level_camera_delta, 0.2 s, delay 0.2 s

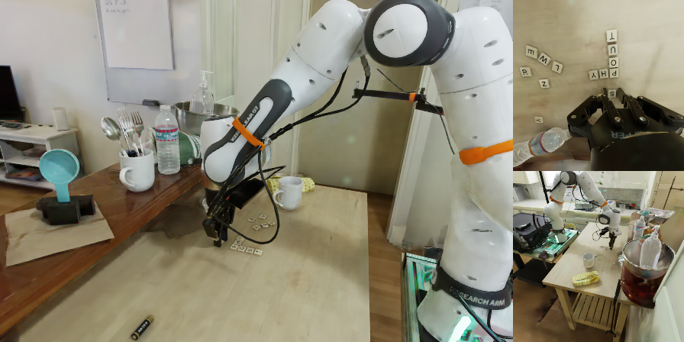R -81 505 739, 2 100 -1, -43 0 -90, 31. Camera 517, 1 37 93, 100 -4 0

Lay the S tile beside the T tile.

R498499500500500501479
